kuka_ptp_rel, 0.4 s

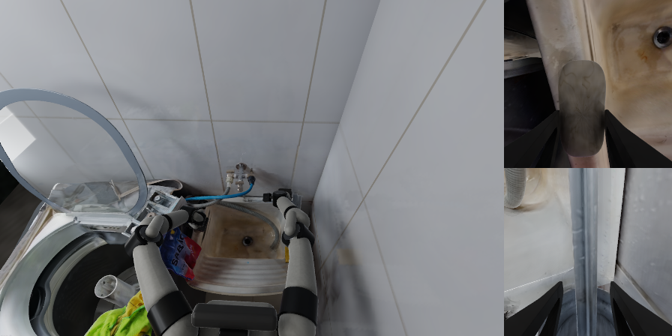R joints -79 3 -111 -35 38 25 -35, 608 -191 42, 35 -21 -91, 93 -7 37, 45. L joints -89 34 -115 -73 120 28 12, 463 250 38, 30 5 -95, -20 -97 -12, 41. Camera -91 -49 1108, 66 4 -75, 4 -100 -1

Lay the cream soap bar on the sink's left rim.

R: GRIP(45.9)
L: PTP_REL {A1 1.11, A2 -0.11, A3 0.03, A4 2.00, A5 0.12, A6 0.46, A7 0.19}
L: GRIP(29.7)
